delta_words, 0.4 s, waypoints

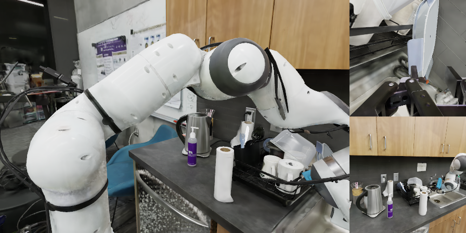R 574 395 636, 48 24 84, 76 -58 -27, 40. Camera 517, 0 24 97, 100 0 0

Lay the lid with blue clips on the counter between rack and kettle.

R right 11 down 15 away 4 tipaway 4 ccw 1 tipleft 3 open 1
